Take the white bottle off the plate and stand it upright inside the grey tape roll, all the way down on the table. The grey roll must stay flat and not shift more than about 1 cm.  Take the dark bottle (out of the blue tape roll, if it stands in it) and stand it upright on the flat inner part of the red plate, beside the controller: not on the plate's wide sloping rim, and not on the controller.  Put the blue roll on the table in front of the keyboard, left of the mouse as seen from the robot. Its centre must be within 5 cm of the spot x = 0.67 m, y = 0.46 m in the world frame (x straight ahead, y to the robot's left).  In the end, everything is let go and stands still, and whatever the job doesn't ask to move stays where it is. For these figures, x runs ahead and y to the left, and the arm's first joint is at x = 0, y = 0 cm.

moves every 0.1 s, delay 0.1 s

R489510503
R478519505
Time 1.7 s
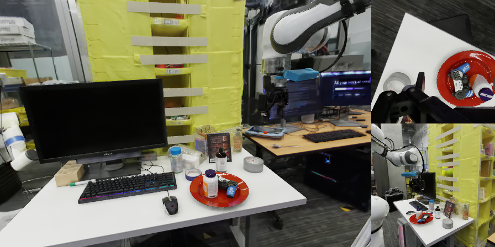C516 R577551408502600499418501443088e643467310

R461535510
R446548512
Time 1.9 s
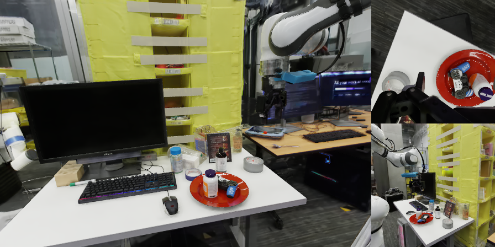C516 R574553409502600500418502442088e642467312

R437556514
R432560516498501501500
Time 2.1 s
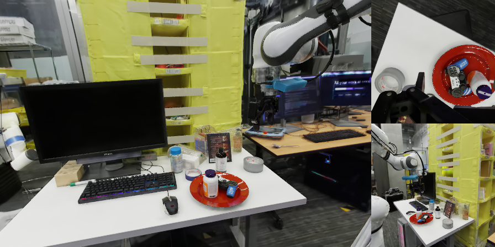C516 R567560410502600501419502442088e638465318

R430560518
R429558520
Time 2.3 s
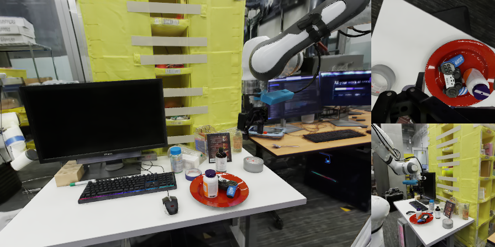C516 R559569412502600501419502441088e631463326

R428557521
R427557521498502501500
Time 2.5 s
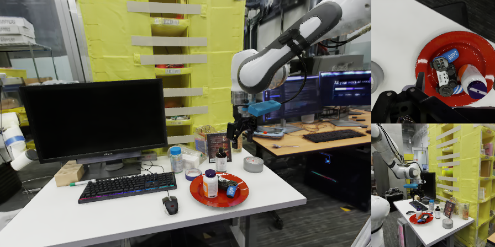C516 R549578414502600501419502441088e623463335

R429556521
R431555522500501501500
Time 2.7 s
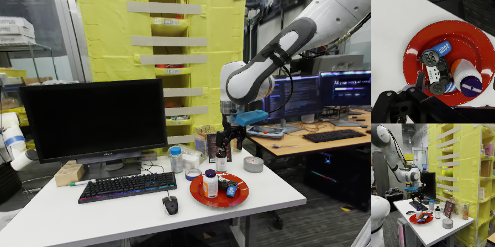C516 R540586416501600500419500442088e615465344

R443545520
R454536518
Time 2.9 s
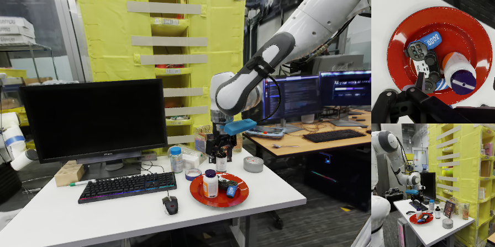C516 R531594418500600499419499442088e608468352

R470521514
R482509511
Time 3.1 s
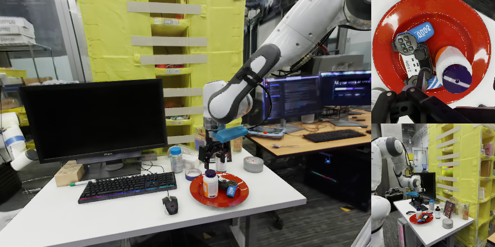C516 R525600420500600499419499442088e602471357

R490500508
R494496506
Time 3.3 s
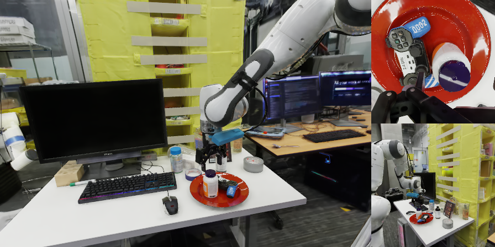C516 R522602421500600499419499442088e600472360

R496497504
hold
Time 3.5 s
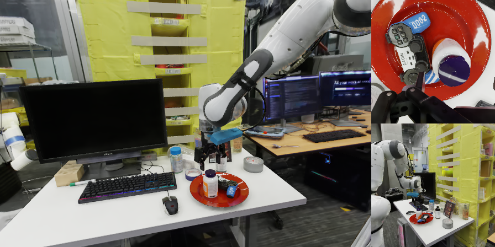C516 R521601422500600500419499442088e600473360

hold
R501502498
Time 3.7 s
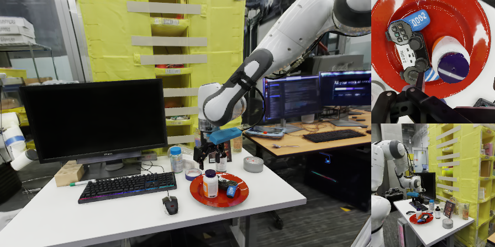C516 R521601423500600501418500442088e600473360

R502502499
R501501499
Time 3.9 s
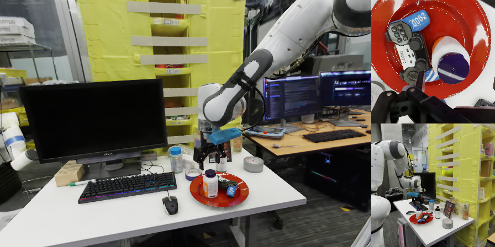C516 R521601422500600501418500442088e600473360

hold
hold
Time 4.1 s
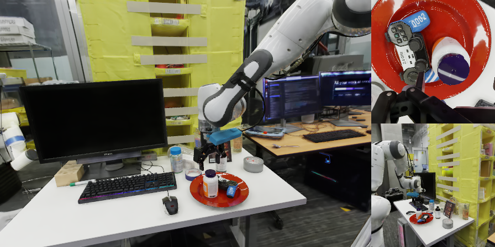C516 R521602422500600500418500442088e599473360

hold
R500507501
R499516502
R499528503
R498537503
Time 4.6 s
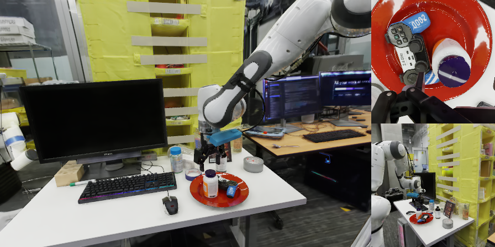C516 R521603422501600500419501442088e599473361

R497540504
R497539505
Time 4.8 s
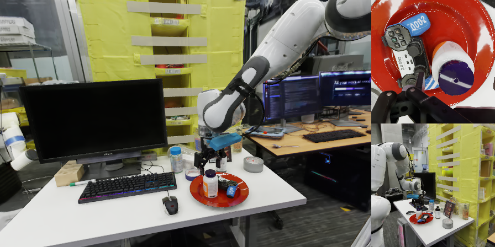C516 R521608422501600499419501442088e597475363

R498530504
R499521504
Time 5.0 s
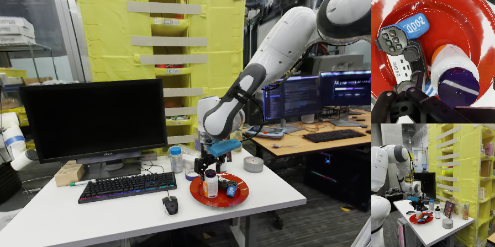C516 R521614421502600499419500442088e595477366

R499510505
R499504505
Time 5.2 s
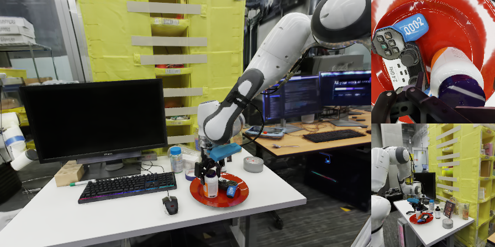C516 R521618421502600498419500442088e593479367

R499500505
R499499505
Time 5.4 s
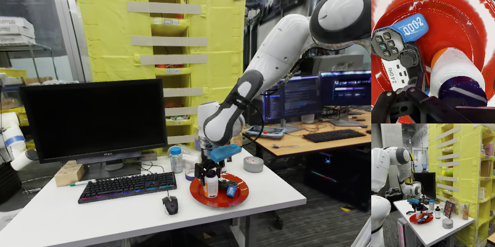C516 R521618421502600498419500442088e593479368

R499500505
R499500505
R500500504
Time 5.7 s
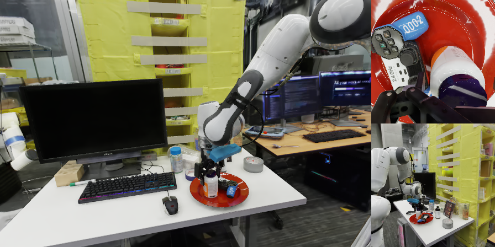C516 R521618422501600499419500442088e593479368

hold
hold
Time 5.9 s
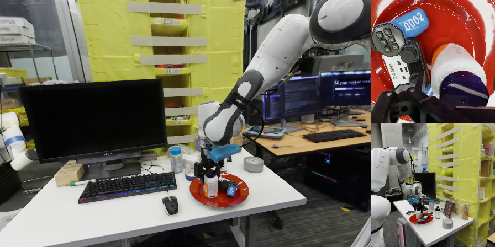C516 R521618423500600500418500442088e593479367

R501501499
R502501498
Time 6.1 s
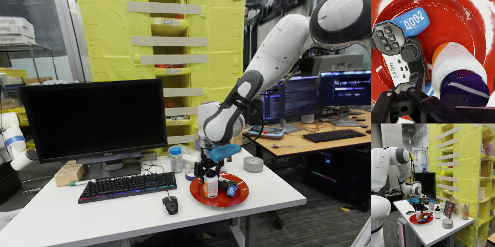C516 R520618423500600500418500442088e593479367

R502501498
R502501499
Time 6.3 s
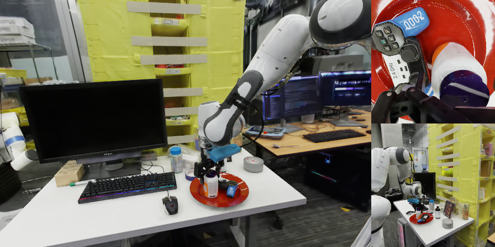C516 R521618423500600500418500442088e593479367

hold
hold
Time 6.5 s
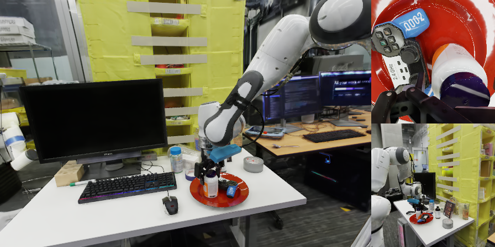C516 R521618423500600500418500442088e593479367

hold
hold
R500499500500500500460
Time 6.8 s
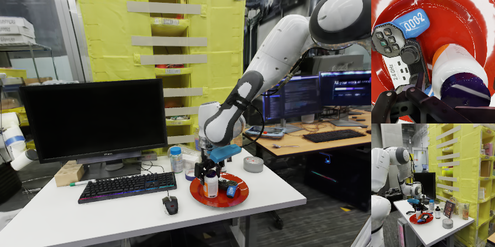C516 R521618423500600500418500442088e593479367

R500498500500500500460
R500498500500500500460
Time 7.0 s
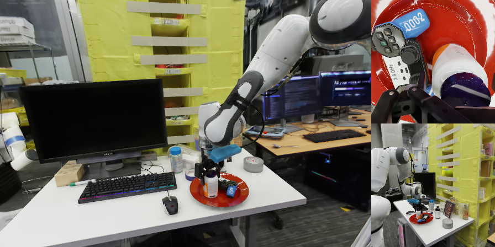C516 R521618423500600500418500442080e593479367

R500498500500500500460
R498492499500500500460
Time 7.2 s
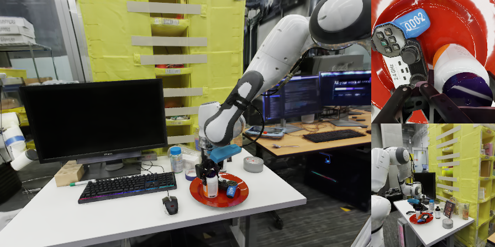C516 R521618423500600500418500442065e593479367

R496487498500500500460
R497469497500500500460
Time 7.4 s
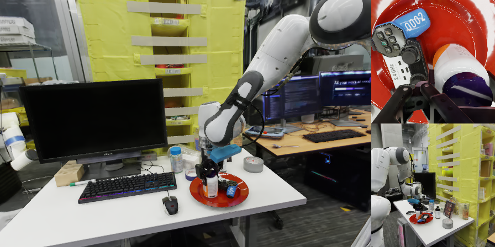C516 R521618423500600500418500442064e593479367

R498451497499500500460
R508432502
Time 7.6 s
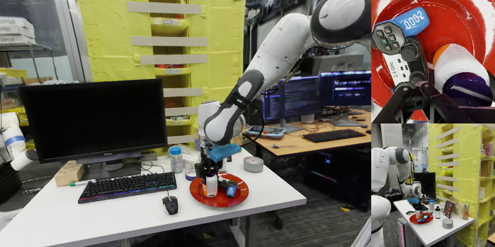C516 R520616423500600501419500442064e594478366

R517419507
R537428521
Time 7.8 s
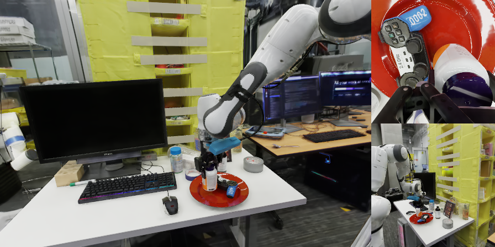C516 R521608424500600502418501442064e597475363

R553442532497499500490
R566465542496499501490
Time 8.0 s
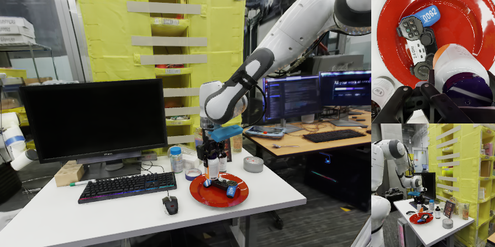C516 R525597428501600503418502443064e602472360

R572483545496499501490
R572496544496498501490
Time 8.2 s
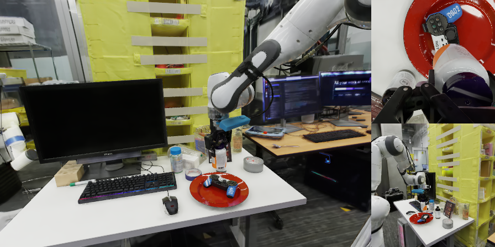C516 R535591437501600504418503444064e606470358

R569502543496498501490
R565505542496498502490
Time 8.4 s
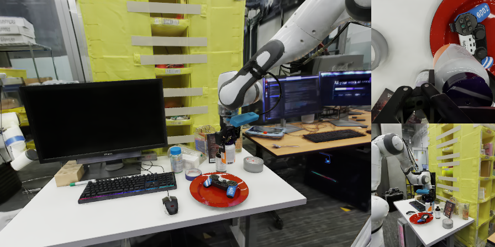C516 R548592445502600503417504444064e609469359

R562506544496498502490
R559511547496498503490
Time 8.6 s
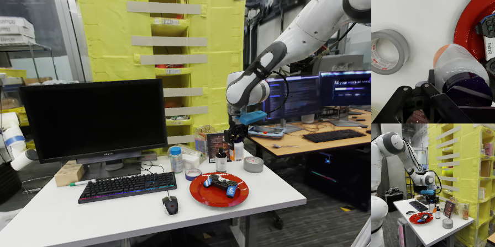C516 R559592452503600503417504444064e611469361

R557515550496497503490
R551522551497497503490
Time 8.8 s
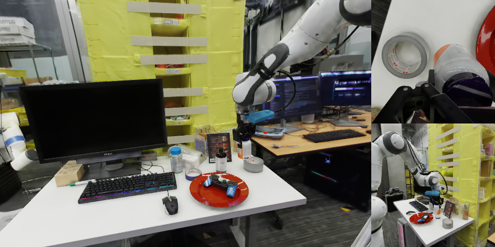C516 R570594458503600502417504444064e613470363

R545528550498498503490
R527531538498498504490
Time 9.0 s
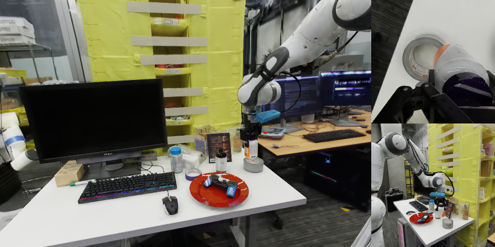C516 R580596465503600501417504444064e614472367

R512532527498498504490
R498522517498498504490
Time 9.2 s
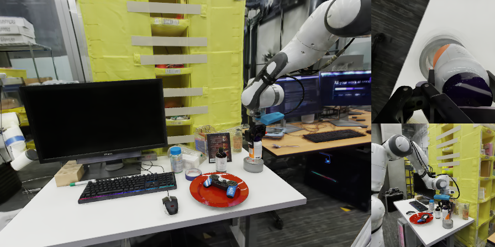C516 R587601470503600501417503444064e614474372

R492512511499498504490
R490503509499498504490
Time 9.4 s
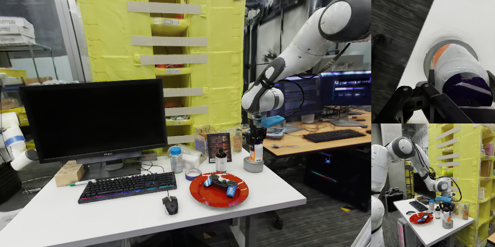C516 R588605471504600500417503444064e613476375

R490498508500498504490
R491497507500498504490
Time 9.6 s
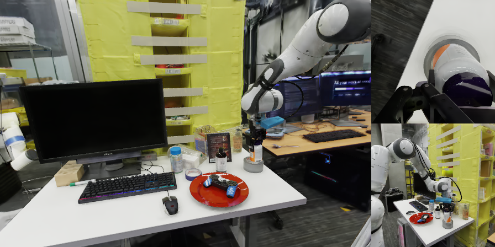C516 R588606472504600500417503444064e613476376

R491498505499498504490
R493500504499498503490
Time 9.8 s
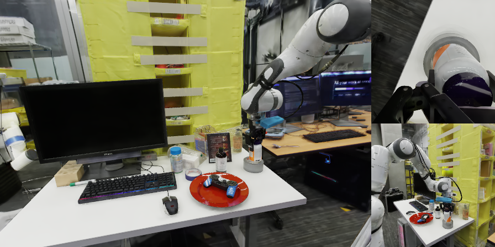C516 R587605473502600500418502443064e613476376

R495501502
R498502501
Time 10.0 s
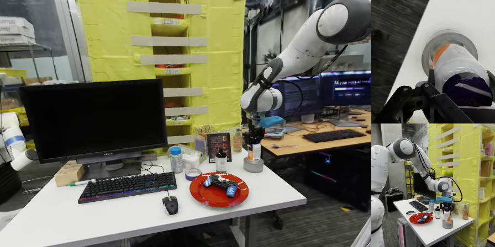C516 R586605473501600501418501442064e613477376

hold
hold
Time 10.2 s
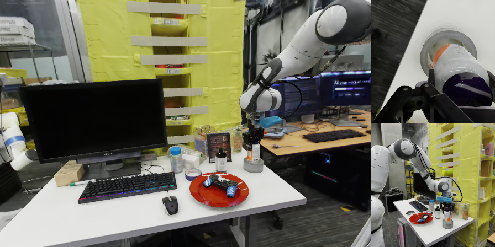C516 R585605474500600500419500442064e613477377

R502499499
R501499498
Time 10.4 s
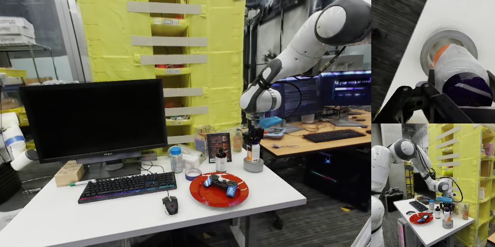C516 R585606474500600500419500442064e613477377

R501498498
R500499498
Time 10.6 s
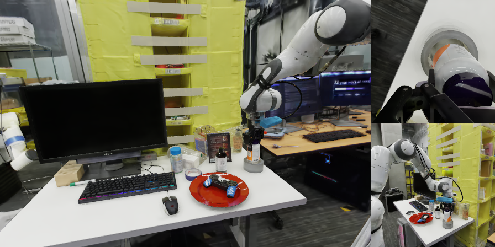C516 R586606474500600500419500442064e613477377

R500499498
hold
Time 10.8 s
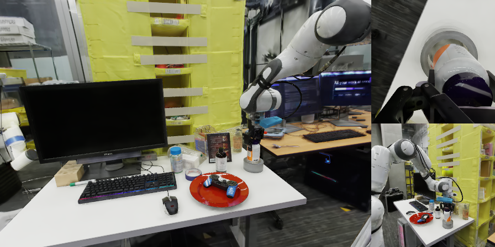C516 R585606474500600500419500442064e613477377

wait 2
R501499501
R502500504
R502500504
R502500503
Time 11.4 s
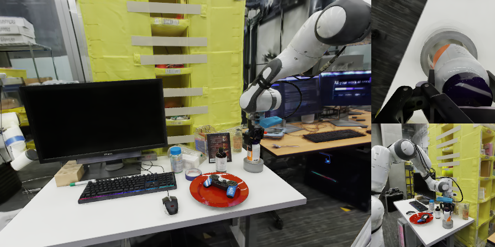C516 R586605474500600499419500442064e613477377

R501501502
R500502501
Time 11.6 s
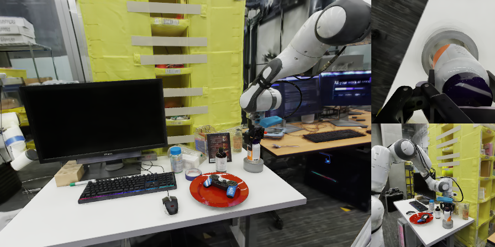C516 R586605474500600500418500442064e613477377

R500502501
R500502501
R500502501
R500502501
R500501502
hold
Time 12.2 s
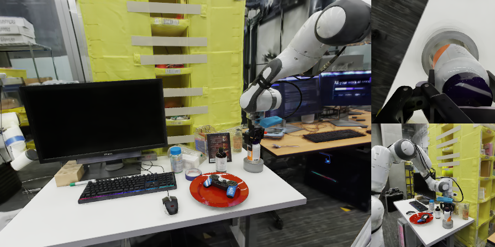C516 R586606474500600499418500442064e613477377

hold
hold
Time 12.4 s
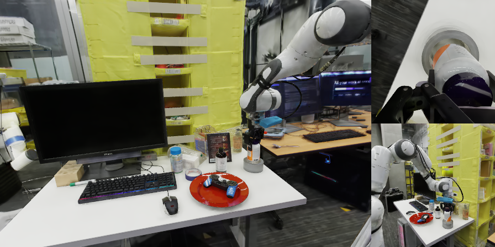C516 R586606474500600499419500442064e613478378

hold
hold
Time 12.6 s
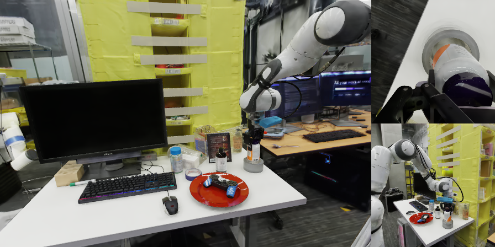C516 R586606475500600499419500442064e613478378

hold
R501503499
R501505499
R501509500
R500511500
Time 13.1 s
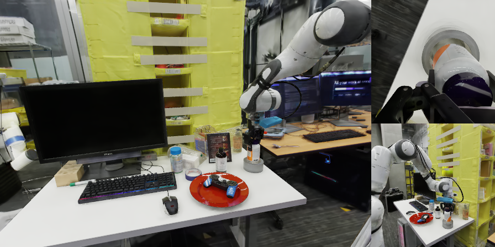C516 R586606474500600499419500442064e613478378

R500515501
R500519503
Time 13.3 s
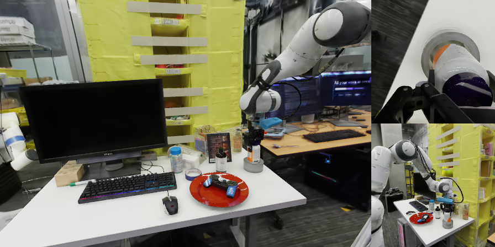C516 R586608474501600498419499442064e612478379

R499522504
R499526504
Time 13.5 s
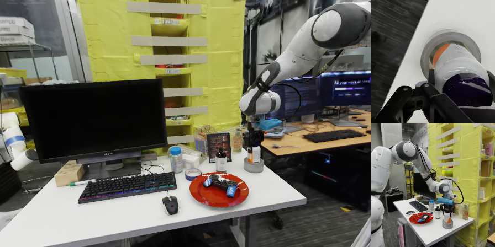C516 R586610474501600498419499442064e612479380

R499526504
R498523503
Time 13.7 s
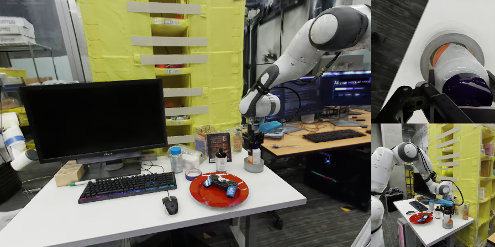C516 R586612474501600498419500442064e612480381

R498516503503501501490
R498511502503501502490
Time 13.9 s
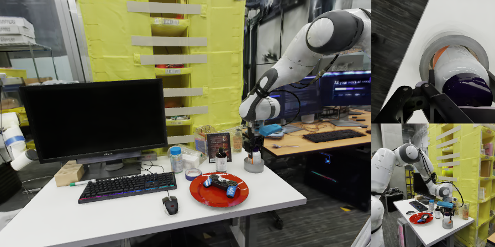C516 R587617473502600497419500442064e611482383

R498505502503501502490
R498502501503500502490
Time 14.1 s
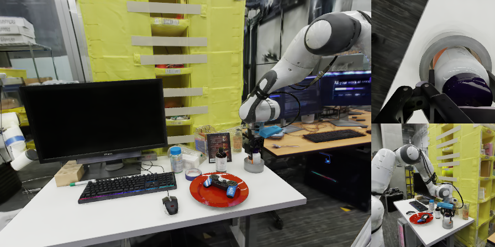C516 R587618474501600498419500442064e611483384

R498501501
R498501501
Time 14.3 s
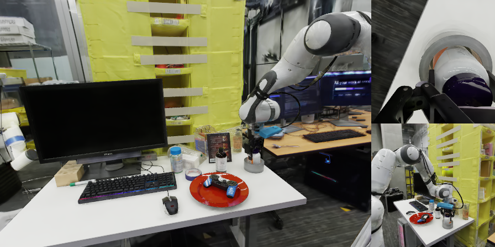C516 R587619474501600498419500442064e610483384

R498501501
R498501500
